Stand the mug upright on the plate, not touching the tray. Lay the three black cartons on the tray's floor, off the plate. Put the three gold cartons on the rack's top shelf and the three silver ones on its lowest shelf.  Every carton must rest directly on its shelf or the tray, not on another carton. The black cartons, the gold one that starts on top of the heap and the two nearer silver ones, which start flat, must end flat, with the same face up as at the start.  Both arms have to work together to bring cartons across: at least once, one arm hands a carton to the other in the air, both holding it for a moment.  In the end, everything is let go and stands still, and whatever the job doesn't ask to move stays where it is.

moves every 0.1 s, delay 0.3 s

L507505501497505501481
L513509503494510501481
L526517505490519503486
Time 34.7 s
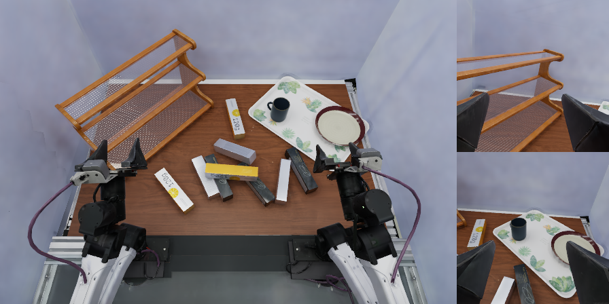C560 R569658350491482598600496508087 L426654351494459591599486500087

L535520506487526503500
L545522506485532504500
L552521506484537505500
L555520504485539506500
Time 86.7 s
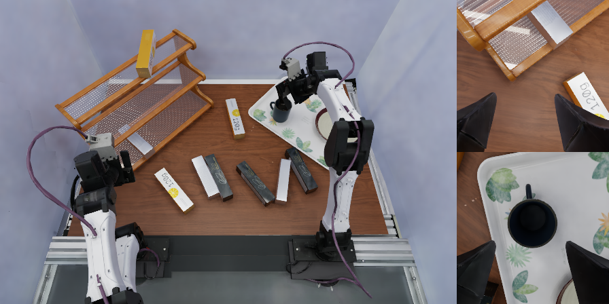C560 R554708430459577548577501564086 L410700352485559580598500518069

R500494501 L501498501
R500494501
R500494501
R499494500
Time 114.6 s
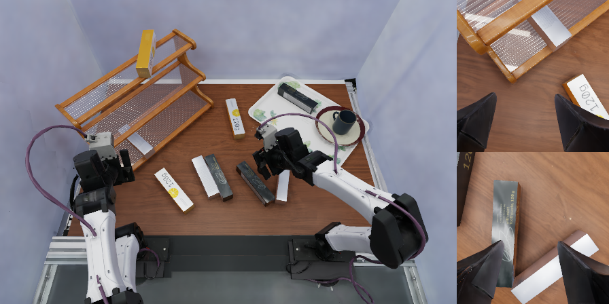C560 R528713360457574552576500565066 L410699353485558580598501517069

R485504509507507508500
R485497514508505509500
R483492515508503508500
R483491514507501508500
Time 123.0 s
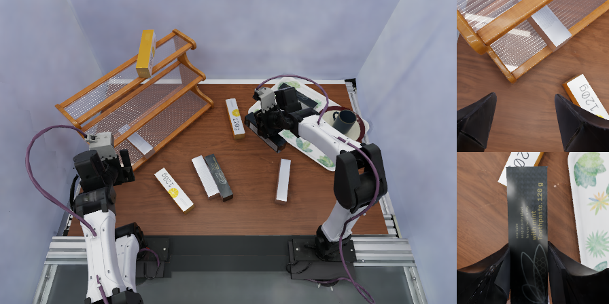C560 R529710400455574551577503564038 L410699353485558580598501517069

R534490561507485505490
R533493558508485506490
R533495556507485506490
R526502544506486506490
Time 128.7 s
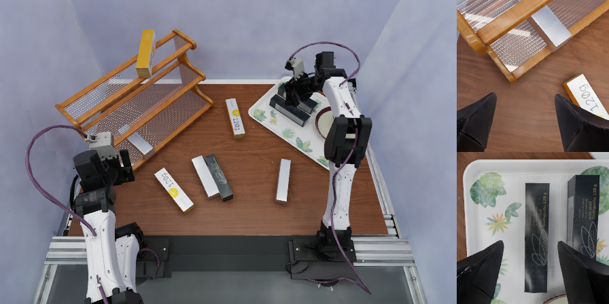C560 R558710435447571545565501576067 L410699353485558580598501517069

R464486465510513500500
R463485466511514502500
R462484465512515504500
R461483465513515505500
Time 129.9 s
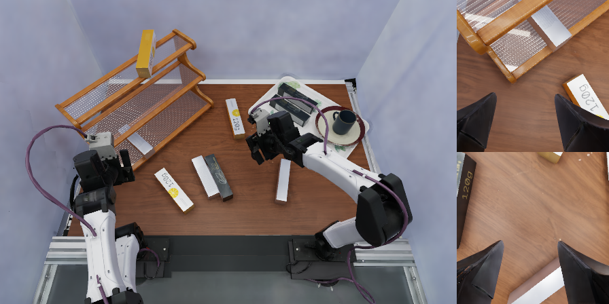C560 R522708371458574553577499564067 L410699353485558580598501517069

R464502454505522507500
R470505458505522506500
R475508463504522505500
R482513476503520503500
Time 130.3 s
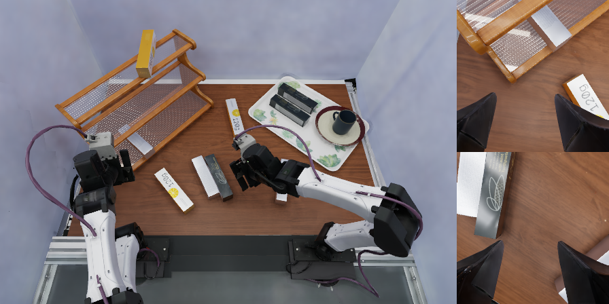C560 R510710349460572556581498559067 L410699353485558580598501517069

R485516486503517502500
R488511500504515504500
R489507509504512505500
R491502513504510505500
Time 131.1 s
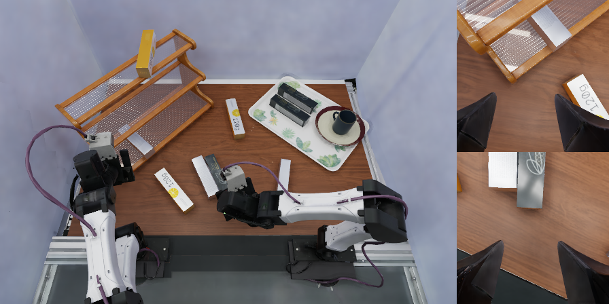C560 R502717330469572562589499546067 L410699353485558580598501517069

R491500512504505503500
R491499512504505503500
R491499512504505503500
R491499512504505503500
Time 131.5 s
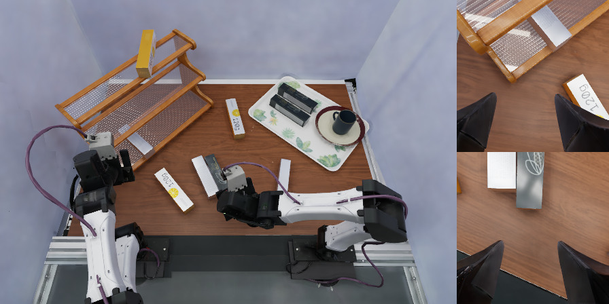C560 R502717330469572563589499545067 L410699353485558580598501517069

R491499512504505503500
R490499511504505503500
R491500511504504503500
R491499510503504503500
R491496509503503504500
R492496509503503504500
R492496509503503504500
R493497508503503503500
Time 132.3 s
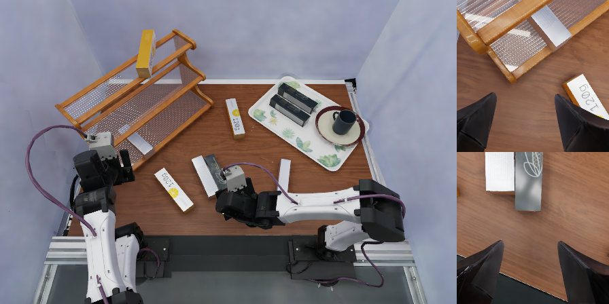C560 R502718331470571564590498544067 L410699353485558580598501517069

R493497508502503503500
R494497508502503503500
R494497508502503503500
R493497508502503503500
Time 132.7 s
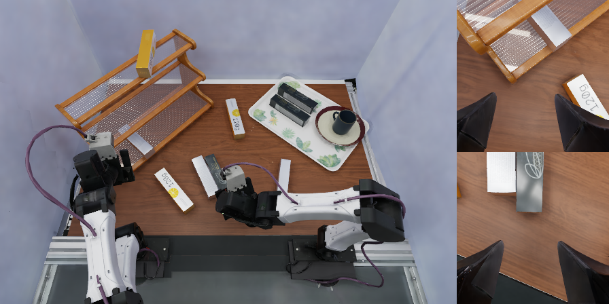C560 R501718331470571564590499544067 L410699353485558580598501517069

R493498508502503503500
R493497508502503503500
R493497508502503503500
R494497508502503503500
R493510509502503503500
R493524510502503503500
R492539512503504502500
R490548515503504502500
R484536523503503504500
R478522531504503506500
R474505536504503508500
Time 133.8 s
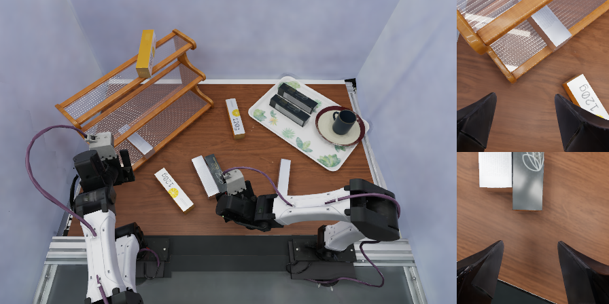C560 R502726331471571564590497544067 L410699353485558580598501517069

R473498534503501507500
R473494529502499506500
R471490527502498507500
R473490522502498507500
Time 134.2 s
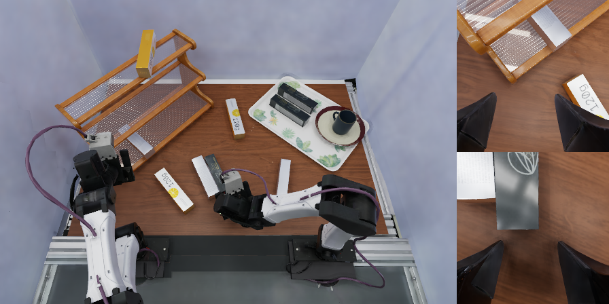C560 R502736337475571566591495540067 L410699353485558580598501517069

R477492518502498505500
R481494514502499505500
R482493511502499505500
R484493511502500505500
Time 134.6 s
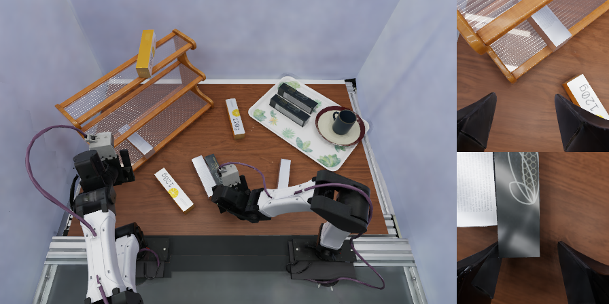C560 R498736342474570566591496540067 L410699353485558580598501517069

R485493510501500504500
R485493510501500504500
R485494510501500504500
R486494510501500504500
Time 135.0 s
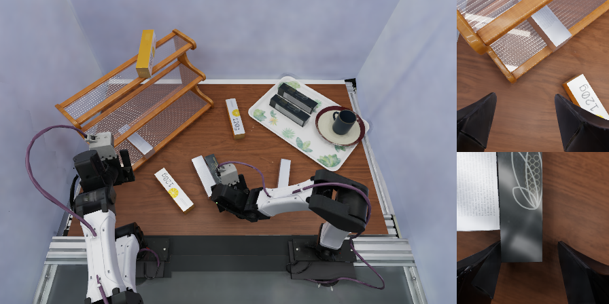C560 R498736343473570566591497541067 L410699353485558580598501517069

R486494510501500504500
R486494510501500504500
R486494510501500504500
R486494510501500504500
R487494510501500504500
R488495509502500504500
R491496506501500503500
R494498503
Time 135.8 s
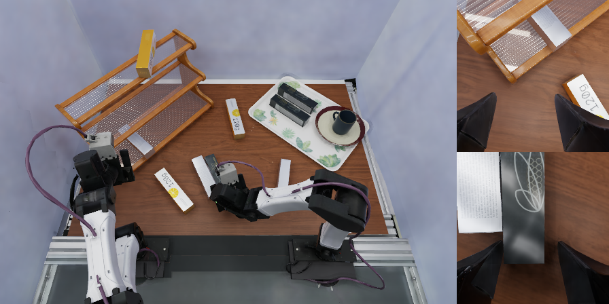C560 R497735343472570566591497541067 L410699353485558580598501517069

R495498503
R495498503
R495498503
R495498503
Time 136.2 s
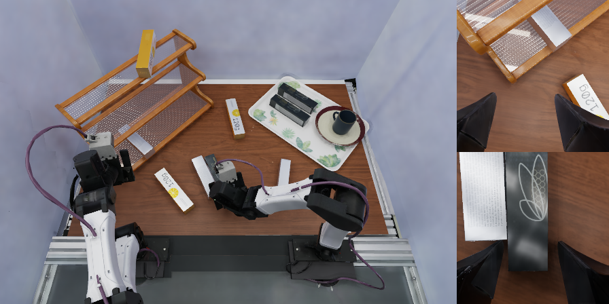C560 R495735345471569566591499541067 L410699353485558580598501517069

R495498503
R495498503
R495498503
R497498502
R498499501
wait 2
R499499501501500500460
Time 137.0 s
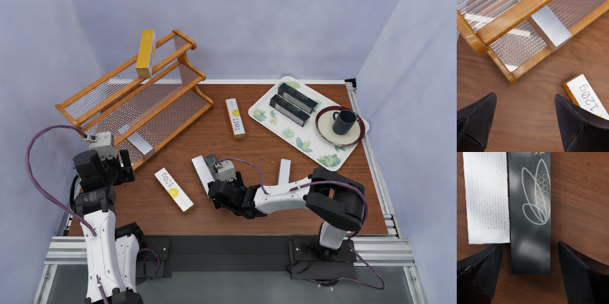C560 R494734345471569566591499541067 L410699353485558580598501517069

R499499501501500500460
R499499501501500500460
R499499500501500501464
R499499500501500501465
R499499500501500501465
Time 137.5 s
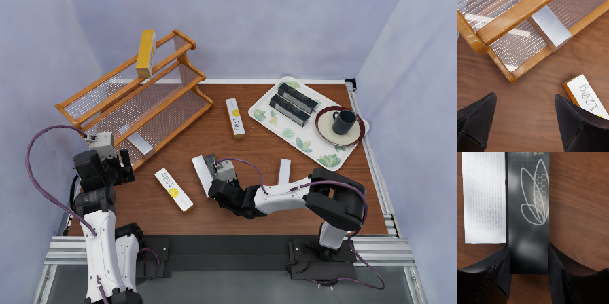C560 R494734345471569566591499541037 L410699353485558580598501517069

R498490501
R497480502500499502490
R497460502
R497439502
R510427514501495504490
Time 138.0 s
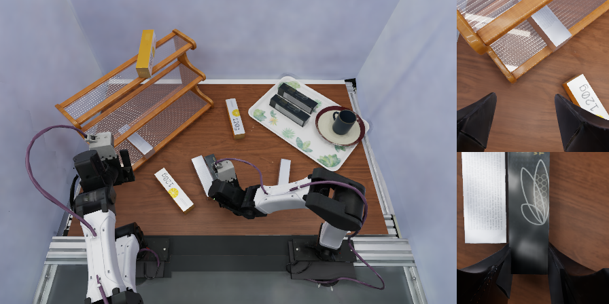C560 R494734345471569566591499541036 L410699353485558580598501517069

R525425526501491504490
R545445542502488503490
R554465551503485500490
R554482552504481499490
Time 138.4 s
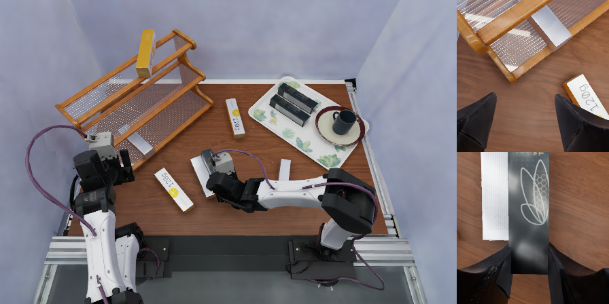C560 R493721347468569565590501543036 L410699353485558580598501517069

R553493550504477499490
R548496549504474499490
R543492552505473501490
R540493550504472502490
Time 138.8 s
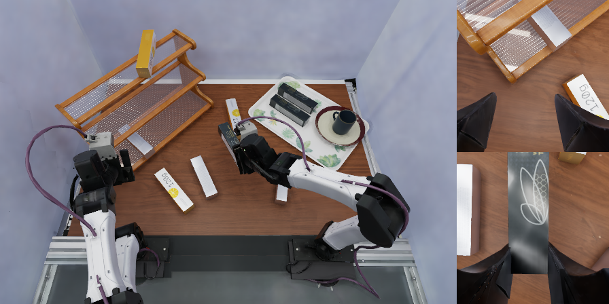C560 R512710367464567565588502547036 L410699353485558580598501517069

R539494549502472502490
R539492548503472503490
R540491546503472504490
R540494545503476504490
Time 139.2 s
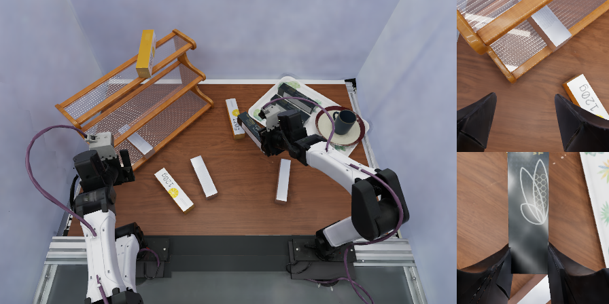C560 R533712384458570558582500558036 L410699353485558580598501517069

R540498544502481505490
R532506536502485505490
R526513529501488505490
R509522515502489505490
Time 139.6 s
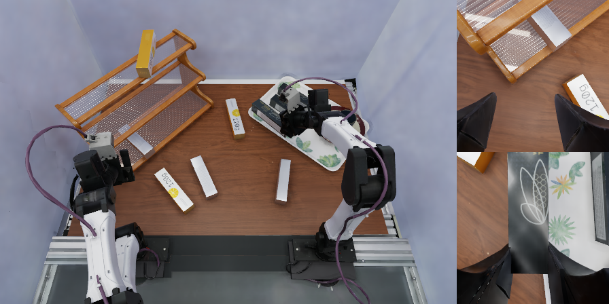C560 R551713403451570552572499569036 L410699353485558580598501517069

R498528507503491506490
R489524500504492506490
R487520499505493506490
R487517498504494506490
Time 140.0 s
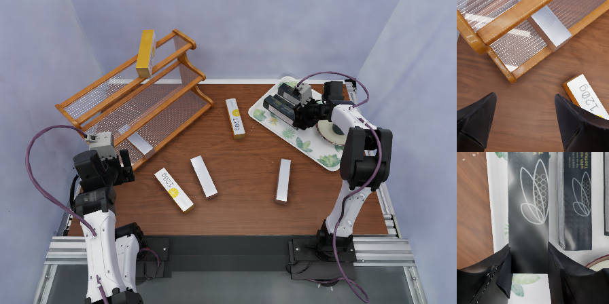C560 R564721414449570549569499573036 L410699353485558580598501517069

R487514498503495506490
R488511498502495506490
R487510497502495506490
R487508496502495506490
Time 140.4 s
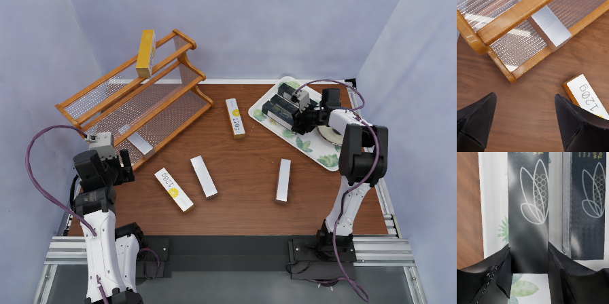C560 R564729414447569549567498574036 L410699353485558580598501517069

R487508494501495506490
R490504493500497504490
R492500493499498502490
R492500492
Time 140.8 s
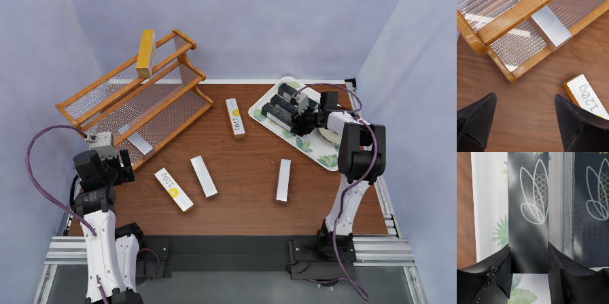C560 R564732415447569550567498574036 L410699353485558580598501517069

R493500492
R494500492
R494500493
R494500492
R494500493
R494500492
R494500492
R494500492
R494500493
R494500492
R494499493
R494499493
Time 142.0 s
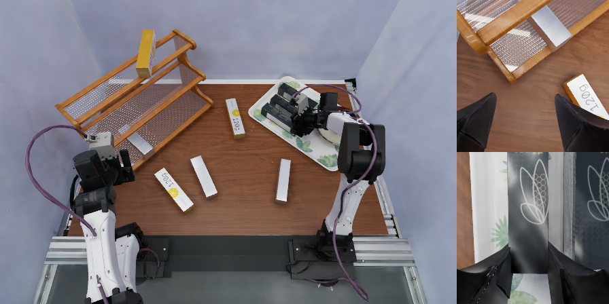C560 R564733415447569550567497575036 L410699353485558580598501517069

R494499492
R494499493
R495499493
R494499492
R494499493
R494499492
R494499493
R494499493
R495499493
R494499493
R494499493
R495499493
R493499492498498502532 L507502500
R492499492498497503532 L514503500501499500500
R492496492498497503531 L525505500502497500500
R492494492498497503500 L528508498502494499500
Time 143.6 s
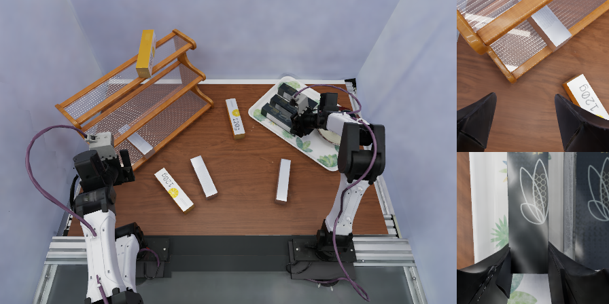C560 R564733415447568550567497575036 L410699353485558580598501517069

R493486490498498503500 L528510498501490499500
R494479489497498503500 L523509499501486499500
R495463488498498503500 L525510503501483500500
R497447491500498503500 L527513507501481500500
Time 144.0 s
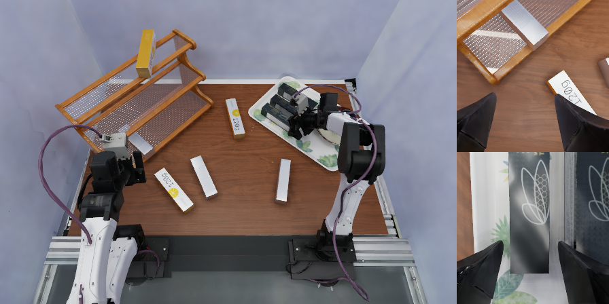C560 R564733415447568550567497575067 L421699353492555583600501509069

R500427492502498502500 L531514506502479501500
R502414491503497502500 L533510505505478500500
R511424479501506503500 L534503504509478499500
R522440467498516503500 L536496504512478498500
